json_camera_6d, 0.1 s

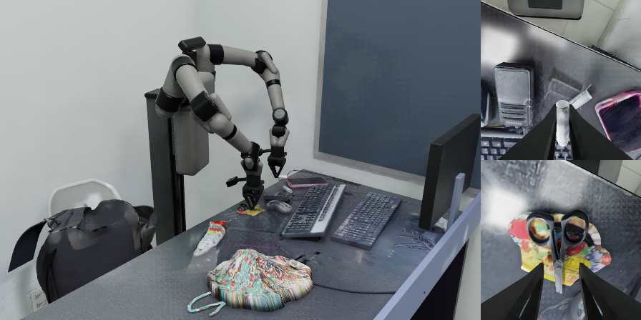R 52 180 1880, 0 94 35, 29 -33 90, 38. L 157 64 2027, 0 94 35, 29 -33 90, 12. Camera 839, 0 -94 -34
{"right": {"position": [0.052, 0.180, 1.880], "rotation": [-0.958, -0.099, 0.270, 0.288, -0.331, 0.899], "gripper": 0.038}, "left": {"position": [0.157, 0.064, 2.027], "rotation": [-0.956, -0.099, 0.276, 0.293, -0.333, 0.896], "gripper": 0.012}}

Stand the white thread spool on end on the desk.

{"right": {"position": [0.054, 0.149, 1.863], "rotation": [-0.955, -0.104, 0.278, 0.297, -0.321, 0.899], "gripper": 0.040}, "left": {"position": [0.155, 0.065, 2.024], "rotation": [-0.953, -0.093, 0.289, 0.304, -0.327, 0.895], "gripper": 0.000}}
